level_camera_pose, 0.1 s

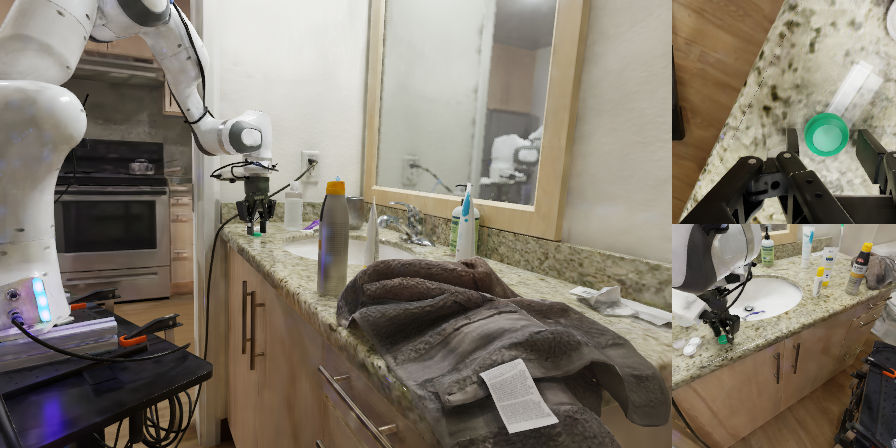R -230 210 1211, 0 100 -1, 61 1 80, 47. Camera 224, 1 15 99, 100 -4 0
R443552553500600499561501580047

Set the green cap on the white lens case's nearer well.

R442553553499600500560501580048
